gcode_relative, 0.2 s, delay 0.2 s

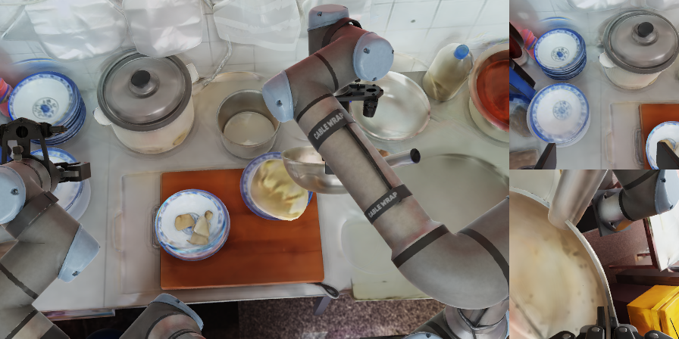R 382 -154 331, -64 -3 -77, -75 24 62, 6. L 371 369 438, 49 2 -87, 0 -100 -2, 88. Camera -90 31 1519, 37 -2 -93, -7 -100 0

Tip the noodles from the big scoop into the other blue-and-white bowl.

T1 G91 G1 X37.9 Y-18.0 Z-18.7 A-2.8 B-8.1 C-8.2 S0.0
